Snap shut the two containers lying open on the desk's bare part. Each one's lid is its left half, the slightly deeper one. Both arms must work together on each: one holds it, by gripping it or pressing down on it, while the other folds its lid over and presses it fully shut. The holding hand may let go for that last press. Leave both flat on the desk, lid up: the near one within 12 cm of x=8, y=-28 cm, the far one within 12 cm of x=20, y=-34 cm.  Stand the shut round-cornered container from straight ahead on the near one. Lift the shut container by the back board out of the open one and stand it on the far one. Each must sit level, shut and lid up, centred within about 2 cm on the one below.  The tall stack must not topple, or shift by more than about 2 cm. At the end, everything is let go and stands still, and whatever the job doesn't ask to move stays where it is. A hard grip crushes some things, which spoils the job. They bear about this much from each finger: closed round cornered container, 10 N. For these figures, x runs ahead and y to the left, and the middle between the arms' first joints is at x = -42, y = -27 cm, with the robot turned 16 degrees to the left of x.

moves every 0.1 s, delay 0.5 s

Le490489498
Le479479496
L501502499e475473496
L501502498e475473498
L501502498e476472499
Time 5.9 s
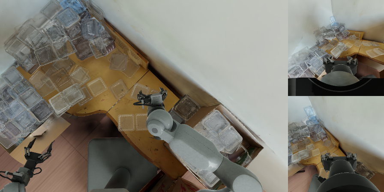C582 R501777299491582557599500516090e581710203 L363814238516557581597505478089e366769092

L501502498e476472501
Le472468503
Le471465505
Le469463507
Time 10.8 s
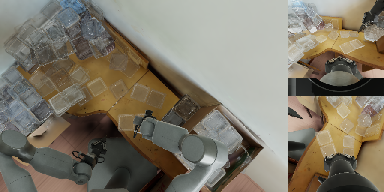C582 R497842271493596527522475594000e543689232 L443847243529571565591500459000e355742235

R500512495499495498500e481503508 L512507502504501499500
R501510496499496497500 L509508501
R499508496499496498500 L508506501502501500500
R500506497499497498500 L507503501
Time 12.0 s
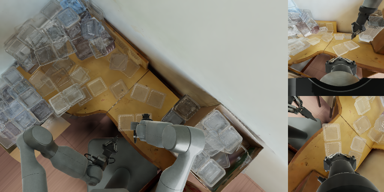C582 R496854265498598522500478598000e528694241 L456856243534562571590501456000e373754239

hold
hold
hold
hold
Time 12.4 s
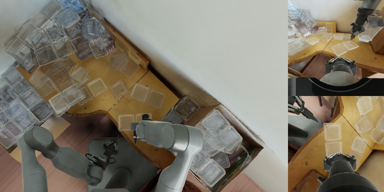C582 R496855265498598521499479598000e528696241 L457856243535561571590500456000e373755239

R502514499 L500502501
R503524499501500499500 L500503501
R505527496 L499503501e483514488
R503519496 L500502500e479517485
R501514498e505515503 L498504500
R500513500e506515502 L501504501
R500509500 L500503501e493509493
R503506500 L500503501e491510491
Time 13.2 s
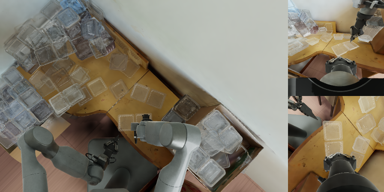C582 R497862265499598522499478598000e527700243 L457857243536561571589501455000e371757238

R504505501 L500504501
R506504500498501499500 L500503501
R508503500497501497500
R510502500497501497500
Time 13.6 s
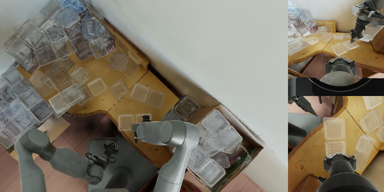C582 R497867264499598522498478598000e528706245 L457858243535561571589500455000e367760234

R513503500498501496500 Le495506494
R515503500498501496500 Le494506494
R514503498497501496500
R512503498498501497500
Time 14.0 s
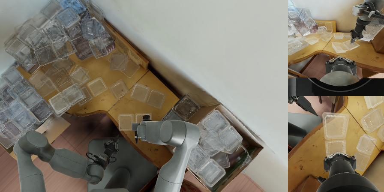C582 R498868265499598520498480598000e527707245 L457859244535561571590500456000e365763232

R500500500500500500500
R500500500
hold
hold
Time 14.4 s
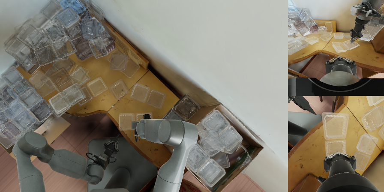C582 R499868265502598518498482598000e526706245 L457859244535561571590500456000e364763231

hold
hold
hold
R501501499
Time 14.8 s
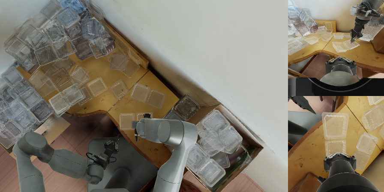C582 R499868266502598518498482598000e526706245 L457859244535561571590500456000e364764231

R501502499
R501502499
R501502499
R501502499
R501502499
R501502499
R501502499
R501502499
R501502499
R501502499
R501502499
R501502499
R501502499
R501502499
R501502499501500500500 L506508511
R501502499502500501500 L512517522
R501502497 L509513520
R501502497501501502500 L509509522e504507498
R501502497502501503500 L514509526e505507498
R502502497502500502500 L508490521499496495500
R502502496502500502500 L503471509496494489500
R502502496e509504498 L501474502496496490500
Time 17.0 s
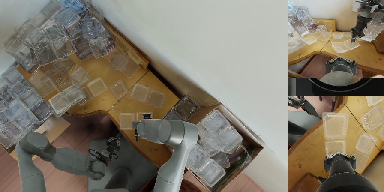C582 R499868266501598520498480598000e527706245 L460863250535561571590500456000e365765231

R502502496501501502500 L506473503496497489526e478495490
R502502496501501502500 L510470501493496486526e476498487
R502502496502501502500 L517469502492495484521
R502501496502500502500 L524472502493496484506
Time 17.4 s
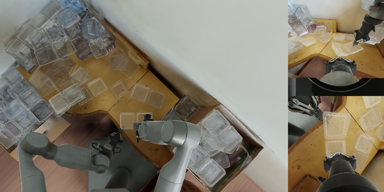C582 R499868267498597524498476597000e530707244 L463861256537561570591492459000e363765230

R502502496 L529478502494499487500
R502502496 L532483501496501489500
R502502496 L531486501497502491500e505513496
R502502496 L528492500500506497500e508510499
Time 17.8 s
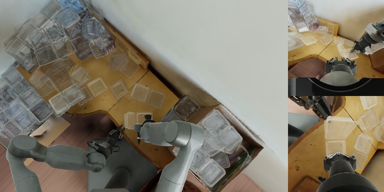C582 R499868267495596528499472596000e532708244 L468849257544559568590472466025e355763227

R502502496 L527496501504509501500
R502501496 L522499501508512505500
R502501496 L514502501510512507500
R500502496 L513504500510513508500
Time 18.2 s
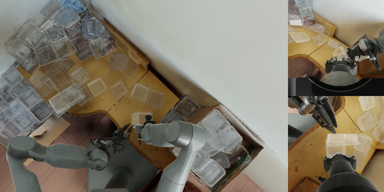C582 R499868267494596529499471596000e534708243 L482841257555555563583455466026e356764227

R497502495 L514506498509513509500
R496487495497500498500 L510506497505508505500e508500504
R497472496496500496500 L508506495501504502500e505505500
R490470503498499499500 L504505495
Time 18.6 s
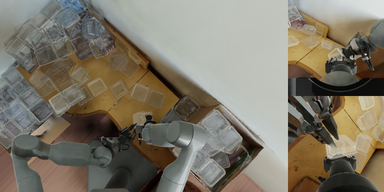C582 R501868267495595529500471596000e534708243 L488840258560552560580464451026e360764229

R498477510496500494500 L504501496
R510484507492502488500 L502501498
R512483513491501486500 L507504499
R514484512490500486500e458486504 L513507500
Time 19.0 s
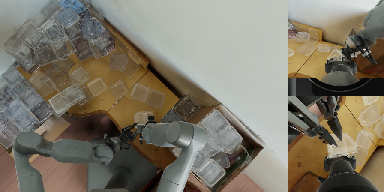C582 R503864264499597524500476597000e532705243 L490842259563552558576475440025e362762231

R512481512491500488500e461486502 L517512502
R512477511490500489500 L518515505
R507472510493501493500 L515518505503503503500
R503469512497500497500 L513520505507506506500e517511500
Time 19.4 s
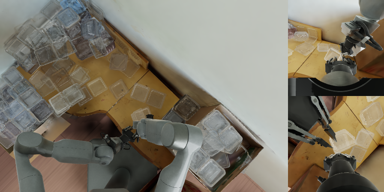C582 R507858263514598511499489599000e525697243 L492843258563552557576475439026e364764231

R502480508 L508520509510507509500e515509500
R500492509 L506518511510508509500
R499498504 L504512509509507508500
R499498504 L500509505508506508500
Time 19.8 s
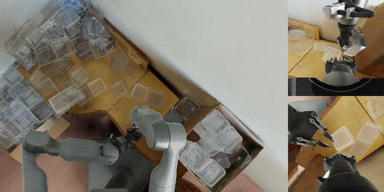C582 R512850264528596495500505600000e513692243 L499848259564552557575477438026e371767232

R499498503 L501504501505504504500e501505497
R499498503e505501500 L499503501e496509493
R499498503e505501500 L495496498
R498499501 L494489496
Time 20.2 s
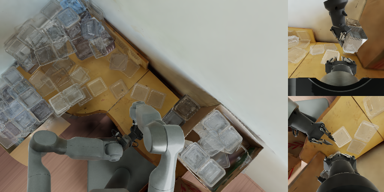C582 R513845266528596494500506600000e512688242 L502855262564552557569495428026e376769233

L495485496
L498486497e490501496
L497490498e491503495
L498492497
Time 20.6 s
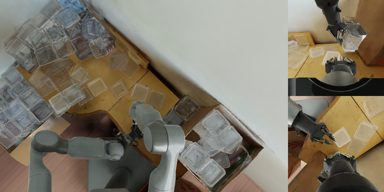C582 R512845266528596495500506600000e512688241 L501854262564552557566501425026e376770233

L499492498
L499493499
L498493500
L498494499
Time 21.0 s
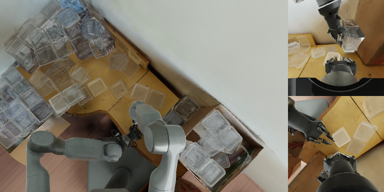C582 R512845266528596495500506600000e513688241 L500850261564552557566501425026e373769232

L498494500e495503496
L499496500e496504496
hold
hold
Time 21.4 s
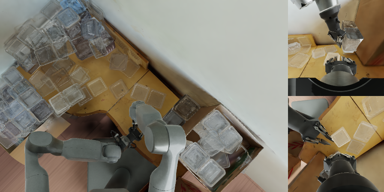C582 R512845266528596495500506600000e513688241 L500848260564552557566500425026e371769232

hold
hold
R498504515502502503500 L491503511499498501474
R497508529505505506500 L481507522498495502474
